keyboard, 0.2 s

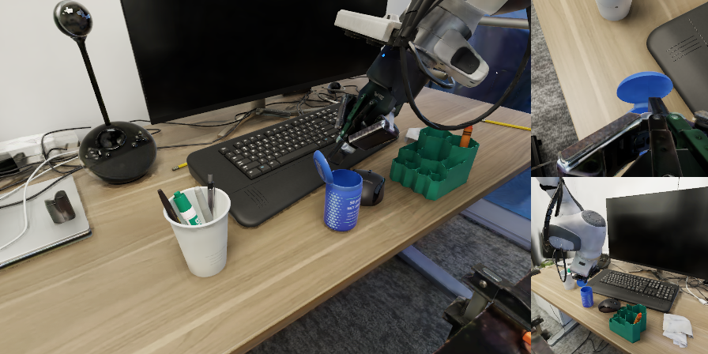R 99 237 424, -55 82 -11, -20 0 98, 0. Camera 368, -2 54 84, 100 4 0

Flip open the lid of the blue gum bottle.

> d17 r17 w4 z40
